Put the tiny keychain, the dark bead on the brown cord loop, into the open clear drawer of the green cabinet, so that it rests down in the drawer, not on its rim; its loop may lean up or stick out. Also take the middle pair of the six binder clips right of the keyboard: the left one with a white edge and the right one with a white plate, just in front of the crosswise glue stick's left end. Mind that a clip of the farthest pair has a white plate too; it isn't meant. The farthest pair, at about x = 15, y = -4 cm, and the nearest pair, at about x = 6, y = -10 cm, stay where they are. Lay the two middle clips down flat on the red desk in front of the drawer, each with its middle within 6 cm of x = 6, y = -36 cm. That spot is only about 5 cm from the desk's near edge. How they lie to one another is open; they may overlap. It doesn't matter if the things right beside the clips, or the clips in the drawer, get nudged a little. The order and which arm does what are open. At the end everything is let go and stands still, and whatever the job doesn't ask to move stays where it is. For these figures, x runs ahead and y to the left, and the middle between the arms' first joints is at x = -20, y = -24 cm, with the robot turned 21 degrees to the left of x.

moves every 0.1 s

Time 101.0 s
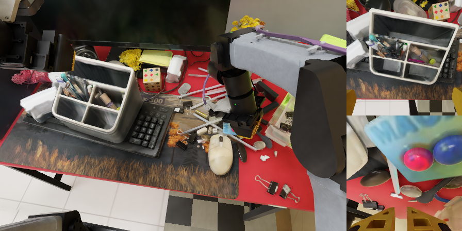C558 R541629309531587463563511577007 L433568320505590544599501487093

R504502501504500501500
R504501505506500501500
R503500506507500501500
R503498509508500502500
R503497510509499503500
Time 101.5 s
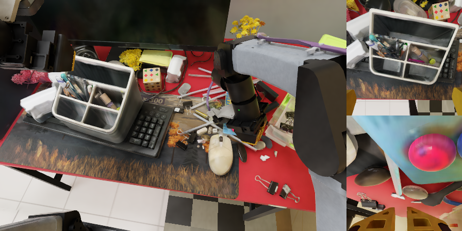C558 R543632306533585459563513576007 L433568320505590544599501487093

R503496510510499503500
R503496510510499503500
R503494511511499503500
R501493512511499503500
R502493511511500503500
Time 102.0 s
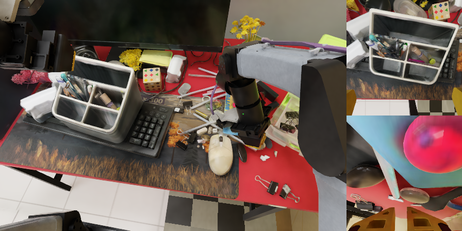C558 R546634304533585458563514576007 L433568320505590544599501487093

R503493511511500503500
R502493511511500503500
R502494511511499503500
R502495511511499502500
R503496510510499502500
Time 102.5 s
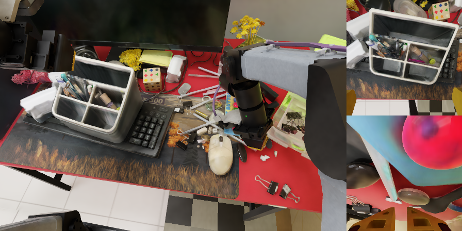C558 R547635303532586459563513577007 L433568320505590544599501487093

R503497510509500502500
R503497510509500502500
R503497510509500501500
R502497509508500501500
R502496509508500501500
